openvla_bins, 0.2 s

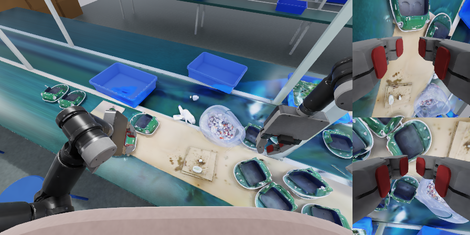R 389 147 673, -2 61 79, -97 -21 14, 20. L -211 112 725, 2 27 96, 12 -96 27, 39. Base. Camera 808, 1 -61 -79

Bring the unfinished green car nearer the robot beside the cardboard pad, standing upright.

128 128 128 128 128 128 49 128 128 128 128 128 128 94 132 134 132
